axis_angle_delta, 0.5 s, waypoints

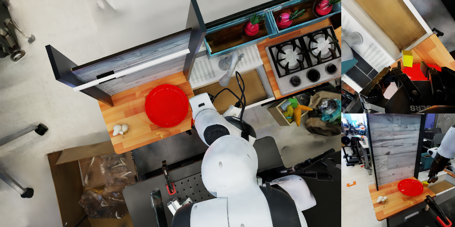R 535 -54 189, 31 -5 -95, -72 64 -27, 51. Camera 494 77 1248, 4 -2 -100, -30 -95 0

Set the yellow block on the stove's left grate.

position: 1.5 -0.3 -4.9; rotation: -0.98 0.03 0.22 6.4; gripper: 5.1
